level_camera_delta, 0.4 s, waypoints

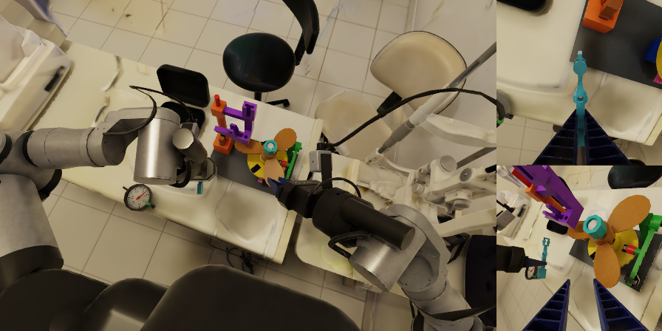R 67 584 170, -53 60 60, 82 54 19, 33. L -130 661 199, 7 99 15, 100 -7 -3, 10. Camera 786, 0 94 33, 100 0 0

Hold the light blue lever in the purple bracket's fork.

R453426534512507544499 L530436521523551493490
